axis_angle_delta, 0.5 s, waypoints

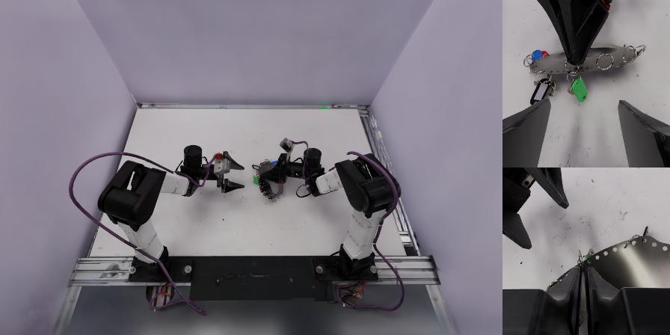R 331 -45 73, 26 95 -17, 79 -31 -53, 2. L 310 43 95, 5 -99 -15, -99 -3 -15, 69. Camera -110 11 854, 52 -1 -86, -1 -100 0

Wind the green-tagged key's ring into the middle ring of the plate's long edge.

right position: 0.2 -0.2 0.2; rotation: -0.40 -0.89 0.23 2.8; gripper: 0.0
left gripper: 7.0
